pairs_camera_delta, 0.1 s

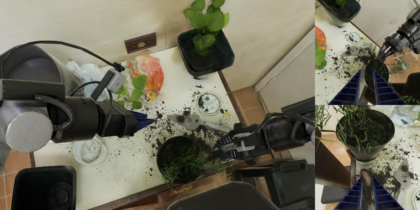R 182 141 709, -77 37 52, -22 -92 32, 22. L -25 32 581, 75 -2 66, 61 38 -69, 27. Camera 840, 0 -32 -95

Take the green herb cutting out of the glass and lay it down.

R: position x=+0 y=+0 z=+0 rotation rx=+0.0 ry=-0.1 rz=+0.0 grip=-1 | L: position x=-9 y=-7 z=-14 rotation rx=-2.0 ry=+1.1 rz=-8.8
